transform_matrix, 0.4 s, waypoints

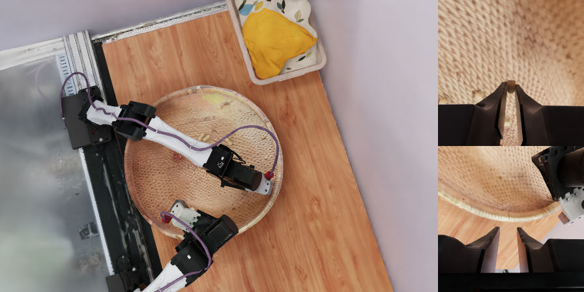R 295 -155 224, 19 38 -90, 71 58 40, 23. L 389 -36 64, 33 -24 -91, -54 -84 3, 12. Camera 282 -125 1493, 6 14 -99, 96 -28 2
right matrix: -0.678 0.709 0.194 0.295 0.718 0.583 0.380 -0.155 0.156 0.396 -0.905 0.224; gripper: 0.023
left matrix: 0.773 -0.542 0.330 0.389 -0.486 -0.840 -0.241 -0.036 0.408 0.026 -0.913 0.064; gripper: 0.012

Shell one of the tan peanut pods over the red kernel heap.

right matrix: -0.664 0.695 0.277 0.337 0.740 0.558 0.375 -0.163 0.106 0.454 -0.885 0.226
left matrix: 0.738 -0.564 0.370 0.395 -0.505 -0.826 -0.250 -0.045 0.447 -0.002 -0.895 0.028; gripper: 0.007
